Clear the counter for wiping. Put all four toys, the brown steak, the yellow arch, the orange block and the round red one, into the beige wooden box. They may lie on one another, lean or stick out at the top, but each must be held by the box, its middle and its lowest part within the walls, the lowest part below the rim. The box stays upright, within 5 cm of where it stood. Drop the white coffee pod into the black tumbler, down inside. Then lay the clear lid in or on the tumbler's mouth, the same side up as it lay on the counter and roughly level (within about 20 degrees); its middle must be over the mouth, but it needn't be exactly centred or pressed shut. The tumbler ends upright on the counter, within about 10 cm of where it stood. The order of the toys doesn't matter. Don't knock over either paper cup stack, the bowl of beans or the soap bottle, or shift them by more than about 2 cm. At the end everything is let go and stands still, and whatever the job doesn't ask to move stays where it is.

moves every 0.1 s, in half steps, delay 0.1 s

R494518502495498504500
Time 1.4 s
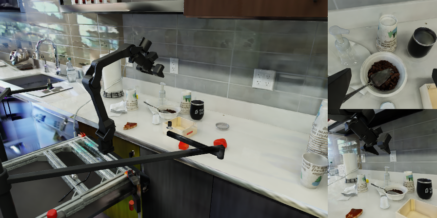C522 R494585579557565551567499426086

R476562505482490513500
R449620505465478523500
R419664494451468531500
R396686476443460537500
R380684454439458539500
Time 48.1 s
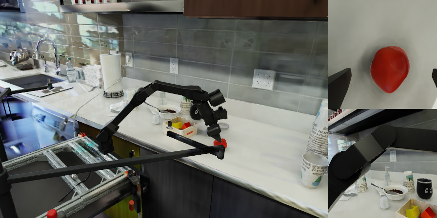C522 R570642501550587495489500401086

R510524500
R510528500
R509530499
R509530499
R510526500
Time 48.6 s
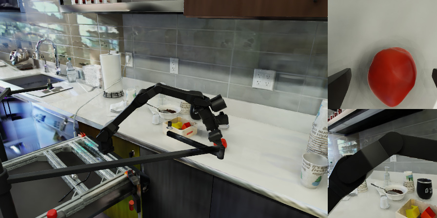C522 R572649501550587495489500401086

R504514499
hold
R500500500500500500495
R500500500500500500495
R500502503500500500492
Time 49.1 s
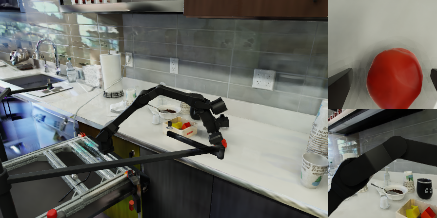C522 R572651501550587495489500401080

R500500500500500500492
R500498500500500500495
R502500499500500500492
R500502500500500500492
R500498500499500498492
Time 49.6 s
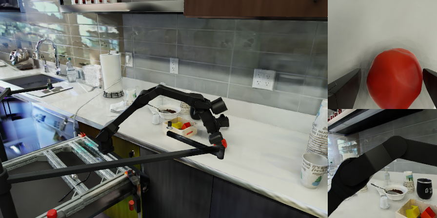C522 R573651501550587495489500401060

R500500500500500500492
R500500500500500500492
R501498502500500500492
R498504501500500500492
R500500500500500500492
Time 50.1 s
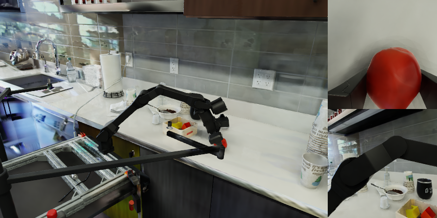C522 R572651501550587495489500401046

R500500500500500500492
R502496499500500500495
R500500500500500500495
R500490500500500500506
R498478501
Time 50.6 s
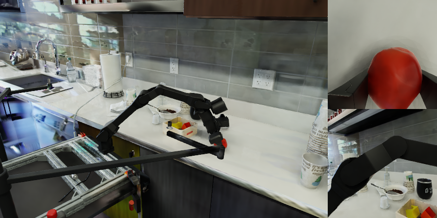C522 R573651501550587495489500401044

R500468500
R500468500
R500468500
R498482501
R496482501
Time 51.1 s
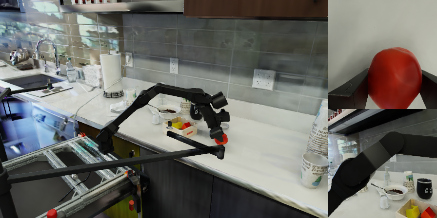C522 R573644501550587495489500401044

R493478500
R493470500
R493468500
R493468500
R491470501
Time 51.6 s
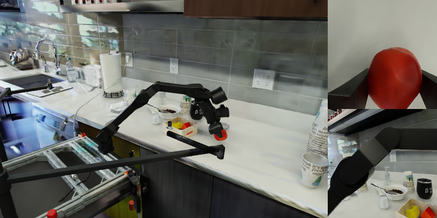C522 R571638501550587495489500401044

R494480499
R497492500
hold
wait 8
R493498510498494501500
R469494535493482507500
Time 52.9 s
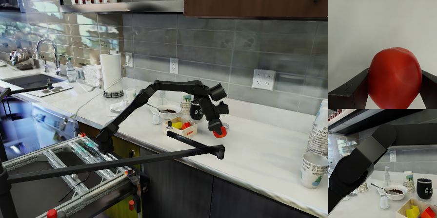C522 R570635501550587495489500401044

R433494571487462519500
R400492594483444525500
R373492601480434527500
R356496597481430528500
R351500583481430528500
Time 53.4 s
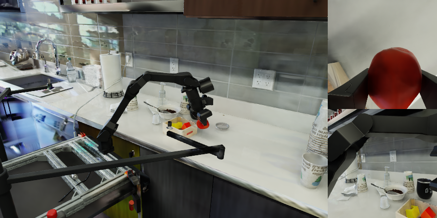C522 R548632521535594502531490406044

R359500565485436523500
R387502545488448518500
R429502524494468512500
R470502509497488507500
R494502502
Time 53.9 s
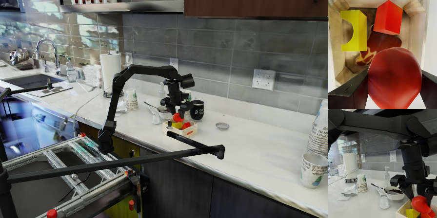C522 R521631533518598504570490429044

hold
hold
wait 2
R499514498
R500522500
R500524500
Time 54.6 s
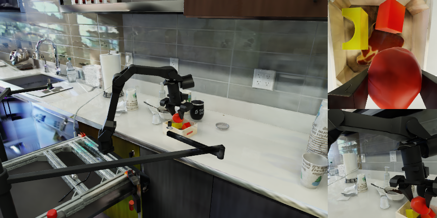C522 R521633533517598504570491429044

R500522500
R500520500
R500518500
R500514500
R500512500
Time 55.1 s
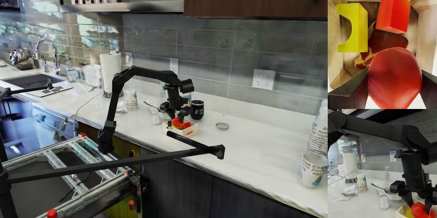C522 R521638533517598504570491429044

R500510500
R500512500
R500510500
R500510500
R498510501
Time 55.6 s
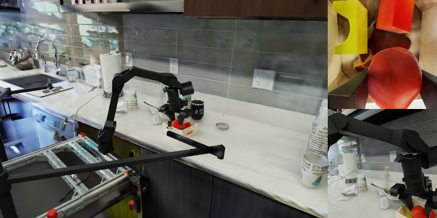C522 R521641533517598504570491429044

R500508500
R500508500
R500508500
R500508500
R500508500
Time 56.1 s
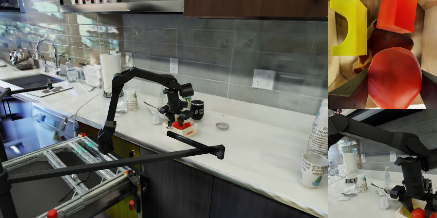C522 R521643533517598504570491429044

R500508500
R500508500
R500510500
R500508500
hold
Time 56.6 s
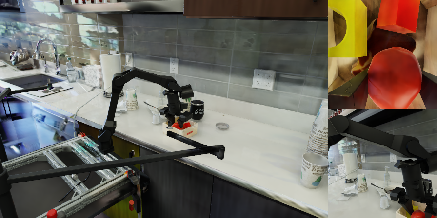C522 R521645533517598504570491429044

hold
hold
hold
R500502500500500500519
R500500500500500500519
R500500500500500500511
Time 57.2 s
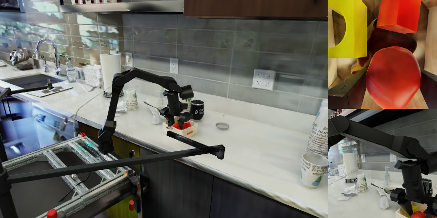C522 R521645533517598504570491429059

hold
hold
hold
hold
R500488500
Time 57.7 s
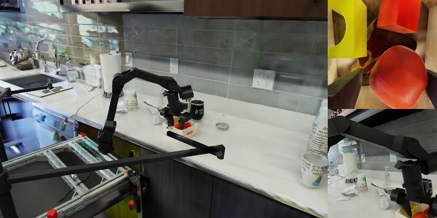C522 R521645533517598504570491429062

R500476500
R500468500
R498470501
R497470500
R499468498
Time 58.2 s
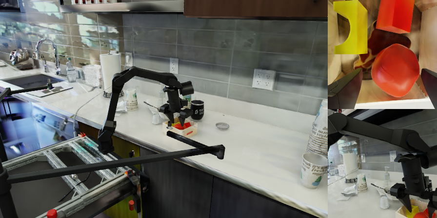C522 R521640533517598504570491429062

R500474500
R496476501500500500511
R492476499500500500511
R490472497500500500506
R493482497
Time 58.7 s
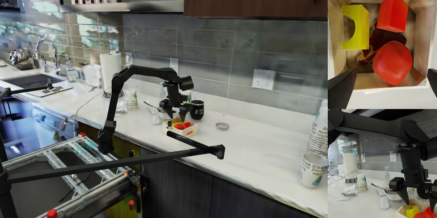C522 R520633533517598504570491429075

R497492500
hold
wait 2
R498500504500500497500
R494500519503500493500
R487502539506500488500
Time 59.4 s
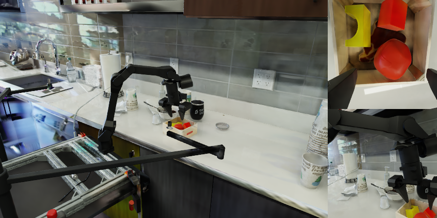C522 R519631534519598504570490429074

R479504557510502483500
R470508571512502479500
R460510578516502478500
R449510584522500476500
R440512581525500477500
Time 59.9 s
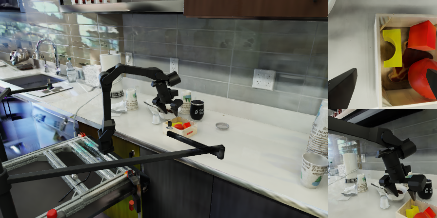C522 R512633550534593514567486427074

R435516574529500479500
R433518568532498482500
R433516561531498485500
R435516550528498487500
R444516535524498492500
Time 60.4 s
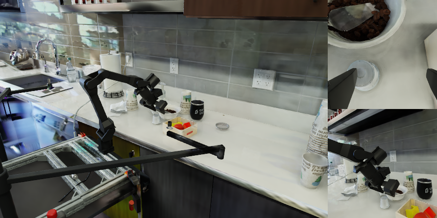C522 R495637567548580536566494425074

R458512523519498496500
R475506513513498498500
R490502507506500498500
hold
hold
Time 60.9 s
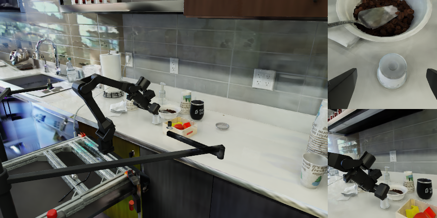C522 R487639571550573546567501426074

hold
hold
R505510504
R511520505
R512528506
R512528506
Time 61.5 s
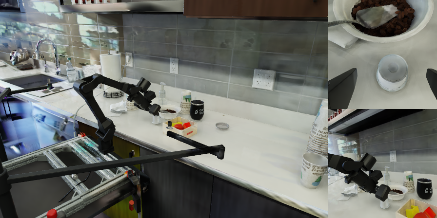C522 R489641572551573546566501425074

R510526507
R510528507
R512528506500502500500
R510524507
R505514504
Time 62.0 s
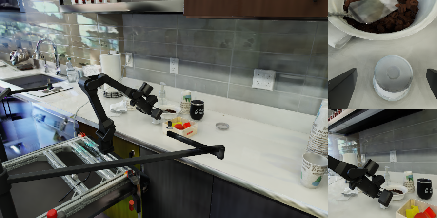C522 R492648574551573545566501425074

R500506500
R499502498500500500495
R499502498500500500495
R500500500500500500492
R500498500500500500492
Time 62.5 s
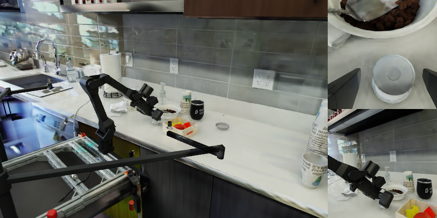C522 R492649574551573545566501425066

R500500500500500500495
R500500500500500500492
R500500500500500500492
R500502500500500500492
R500500500500500500492
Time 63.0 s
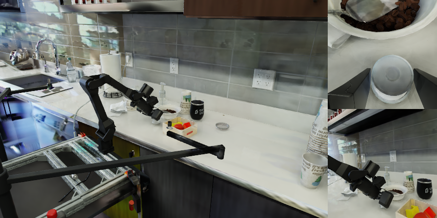C522 R492649574551573545566501425047

R500500500500500500492
R502500499500500500492
R500500500500500500495
R500500500500500500495
R500488500500500500492
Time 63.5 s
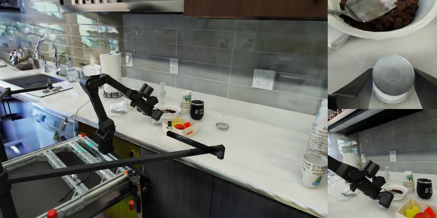C522 R492649574551573545566501425039

R500476500500500500495
R500470500500500500495
R500470500500500500495
R500468500500500500506
R499468498
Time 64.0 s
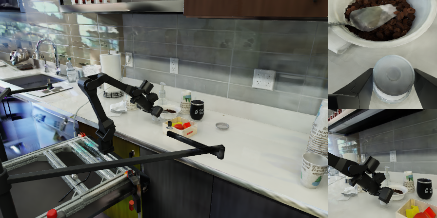C522 R492643574551573545566501425038

R498468501
R500480500
R502480499
R499476498
R500470500
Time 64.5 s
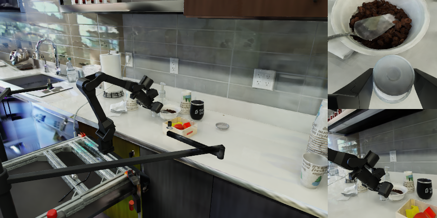C522 R492637574551573545566501424038

R500470500
R500470500
R499468498
R499470498
R500480500
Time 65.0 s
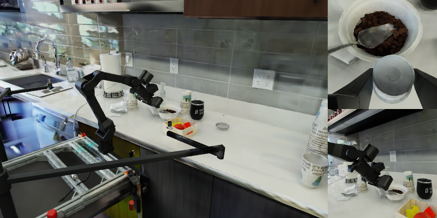C522 R492630574551573545566501425038

R502492499
hold
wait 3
R504498502
R512490506
R524482510500502500500
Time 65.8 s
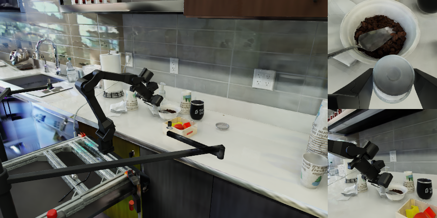C522 R493627574551573545565501424038

R536472516500504500500
R548466519499506498500
R561462523500506500500
R570462526500506500500
R578462525500508500500
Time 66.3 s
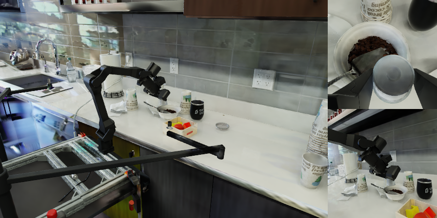C522 R504620579553573543562501422038

R583464526500508500500
R588468526500508500500
R590474522500508500500
R590482519500508500500
R589486517500508500500
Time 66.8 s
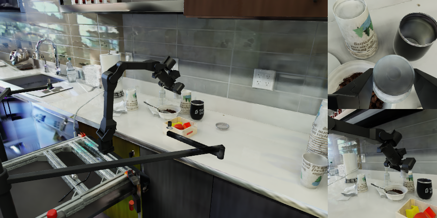C522 R526613585556573539556501417038

R585494512500508500500
R580498509500508500500
R572502504499508498500
R564506500499506498500
R554508500500504500500
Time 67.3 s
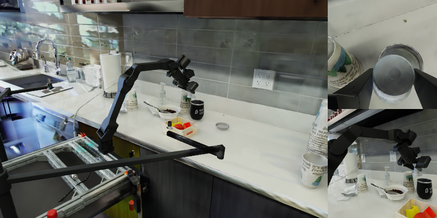C522 R546613588559573535551500414038

R543508498501504502500
R532506499
R517504500500502500500
R506504501
hold
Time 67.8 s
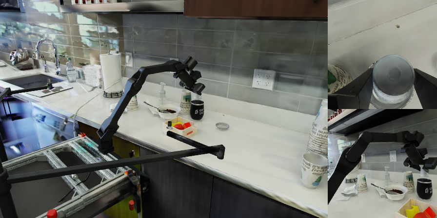C522 R555615587559574533548501412038

hold
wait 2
R500508500
R500514500
R500518500
R500518500
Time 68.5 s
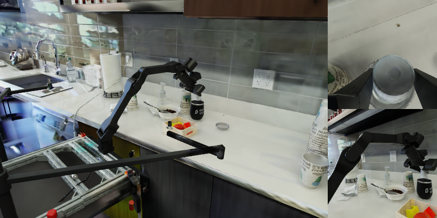C522 R555617587559574533548501412038

R500514500
R502512499
R502510499
R501510502
R500508500
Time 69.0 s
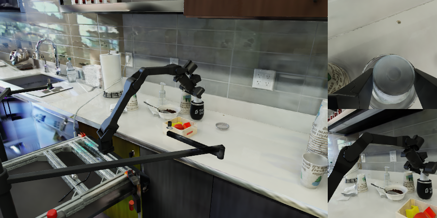C522 R555621587559574533548501412038

R498508501
R498508501
R501508502
R502508499
R500506500
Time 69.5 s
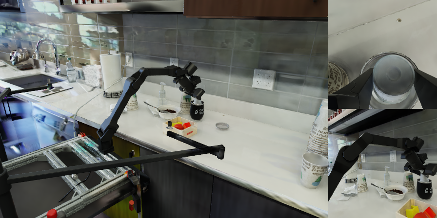C522 R555623587559574533548501412038

R500510500
R500510500
R501508502
R500506500
hold
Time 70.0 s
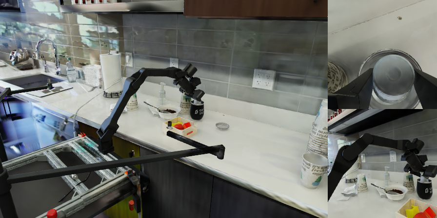C522 R555625587559574533548501412038

hold
hold
hold
R500500500500500500516
R501500502500500500516
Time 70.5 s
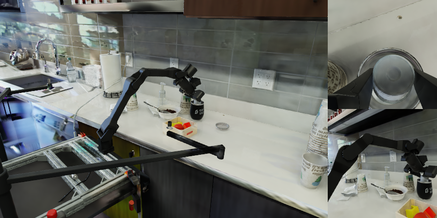C522 R555625587559574533548501412041

R500500500500500500510
hold
hold
hold
hold
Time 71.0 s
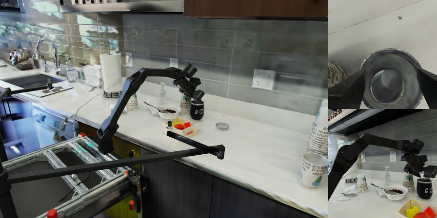C522 R555625587559574533548501412053

R498490501
R498476501
R500468500
R499468498
R500482500
R498484497500500500495
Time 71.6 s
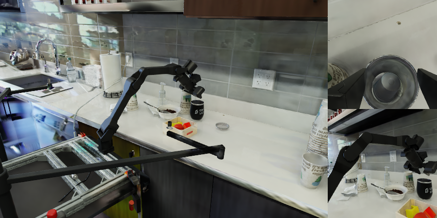C522 R555619587559573533548501412053

R495478496500500500495
R493472497500500500492
R493468497500500500492
R495472496500500500492
R498480497
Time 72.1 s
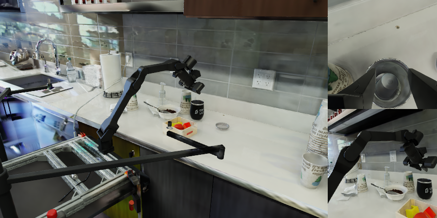C522 R553613587559573533548501412036

R497492500500500500496
hold
R500504500
hold
hold
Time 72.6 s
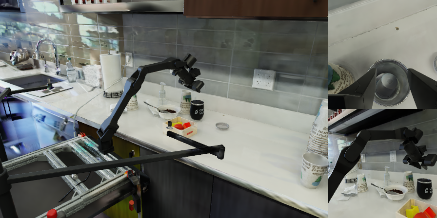C522 R553611587559573533548501412033

hold
R522516482500506500500
R576554430500522500500
R628598363500540500500
R644624314500550500500
R619620310500546500500
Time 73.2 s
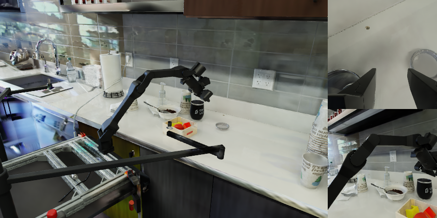C522 R570624568565573522532500405033

R573582366500532500500
R528534443502514499500
R504504492
R501496504
hold
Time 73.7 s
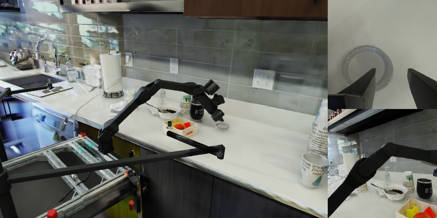C522 R582639546568573509513500401033

hold
hold
hold
R503514500
R509524499
R512528499
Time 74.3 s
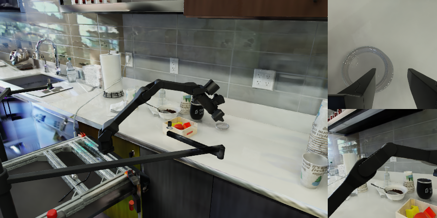C522 R583640546568573509513501401033

R510528497
R510526497
R510526500
R511524502
R514524502
